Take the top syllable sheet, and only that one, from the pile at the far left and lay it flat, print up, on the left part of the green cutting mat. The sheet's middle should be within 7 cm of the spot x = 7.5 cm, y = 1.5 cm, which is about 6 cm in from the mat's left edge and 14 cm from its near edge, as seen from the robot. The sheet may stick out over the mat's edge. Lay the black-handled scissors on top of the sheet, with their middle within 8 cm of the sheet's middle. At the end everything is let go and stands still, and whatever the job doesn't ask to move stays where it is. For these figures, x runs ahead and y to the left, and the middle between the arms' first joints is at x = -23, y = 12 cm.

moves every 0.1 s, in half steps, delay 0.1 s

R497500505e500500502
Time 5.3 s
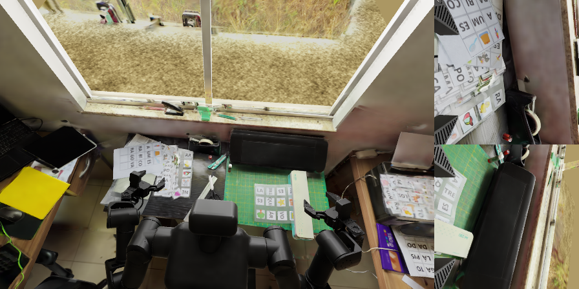C560 R611761334474557578595499532108e588777239 L418798376528558577593502464108e407783248

R488500518502496502500e503502508
R475500536505490503500e508504517
R459498554507484505500e514506528
R445496570509478505500e517506536
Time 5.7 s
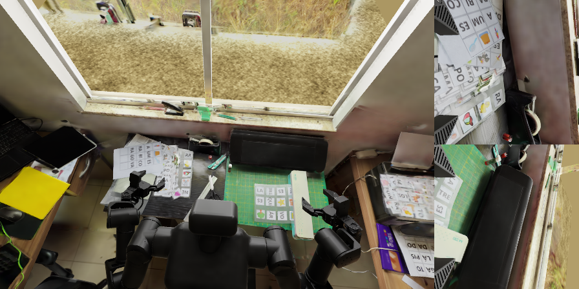C560 R607761341469554578593500537108e589777242 L418798376528558577593502464108e407783248

R428494582511474507500e520506544
R411492591511472509500e521506552
R394488593512470511500e522504558
R375484592512468511500e525500561
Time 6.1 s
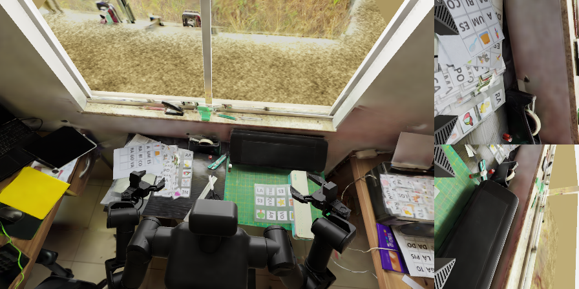C560 R590760358452546575584502554108e593778252 L418798376528558577593502464108e407783248

R362484585510466511500e525498565
R349484575508466511500e526494569
R341486564506466511500e526490569
R335492549502466512500e526484569
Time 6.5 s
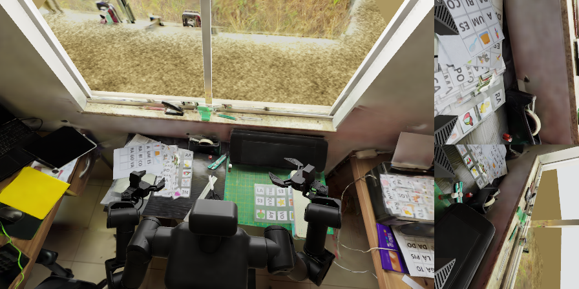C560 R561756374433536564570504571108e598776264 L418798376528558577593502464108e407783248

R335500533497468510500e526480569
R340510514491472509500e523476567
R349520500487474506500e523472565
R363534488482478504500e523468562
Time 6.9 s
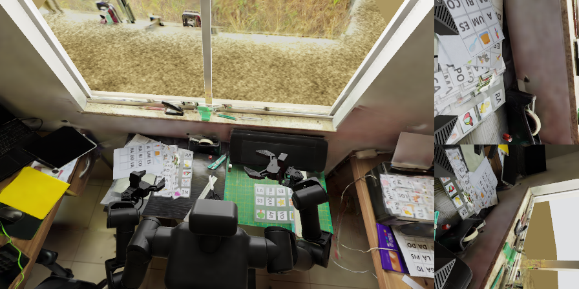C560 R529758378419534548555513583108e603772277 L418798376528558577593502464108e407783248

R378546476478482501500e522466556
R397560468473486498500e521464550
R418570465471490494500e520464546
R438580462468496490500e520462540
